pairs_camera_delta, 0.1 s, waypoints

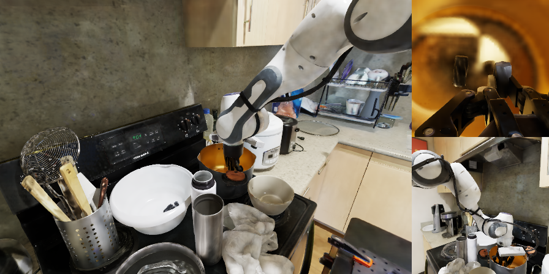R 109 168 819, 4 90 43, 28 41 -87, 15. Camera 542, -2 -91 -42

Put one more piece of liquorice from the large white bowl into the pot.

position x=-7 y=+9 z=+11 rotation rx=-0.3 ry=-0.9 rz=+0.6 grip=-15
